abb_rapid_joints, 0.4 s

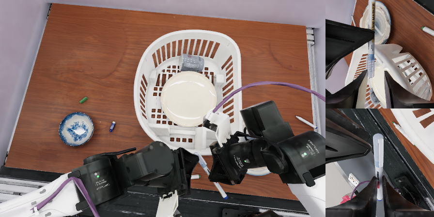R joints 27 76 73 -77 -37 -10, 139 -125 221, -18 60 -78, 59 -57 -57, 10. L joints -62 79 64 -24 23 84, 160 -68 232, -2 -81 -58, -39 54 -74, 28. Camera 144 3 778, 26 3 -96, 11 -99 0
T_ROB_R: MoveAbsJ [26.7,76.3,72.6,-77.4,-37.1,-10.1], vmax, fine, tool0;
T_ROB_R: g_MoveTo 9.6;
T_ROB_L: MoveAbsJ [-62.4,78.7,64.0,-24.3,22.8,84.3], vmax, fine, tool0;
T_ROB_L: g_MoveTo 27.7;

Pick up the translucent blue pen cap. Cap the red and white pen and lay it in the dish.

T_ROB_R: MoveAbsJ [14.7,74.4,73.8,-79.8,-29.1,-12.7], vmax, fine, tool0;
T_ROB_R: g_MoveTo 0.0;
T_ROB_L: MoveAbsJ [-53.7,70.8,63.0,-30.8,22.5,79.5], vmax, fine, tool0;
